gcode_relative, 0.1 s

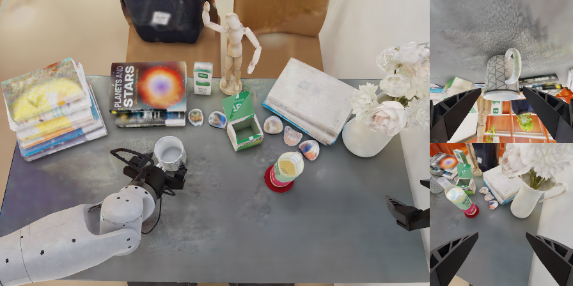R 262 -414 225, 54 22 -81, 38 -93 0, 89. L 379 128 90, 69 -18 -70, 26 96 0, 89. Camera 150 1 866, 34 -1 -94, 0 -100 1

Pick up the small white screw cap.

T1 G91 G1 X0.0 Y0.0 Z0.0 A0.0 B0.0 C0.0 S89.8
T2 G91 G1 X-3.2 Y1.2 Z3.4 A0.0 B0.0 C0.0 S89.8
